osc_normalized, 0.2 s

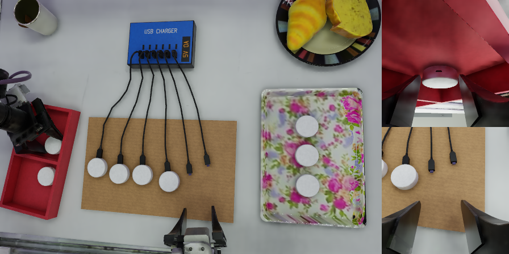R 182 -102 61, 93 12 -36, 11 -99 -4, 60. L 333 302 23, -15 -11 -98, 58 -82 0, 54. Camera 300 -206 705, 11 19 -98, 2 -98 -19

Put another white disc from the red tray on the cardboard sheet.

[0.000, 0.000, 0.000, 0.000, 0.000, 0.000, -0.35, -0.001, -0.003, 0.003, 0.000, 0.000, 0.000, -0.24]
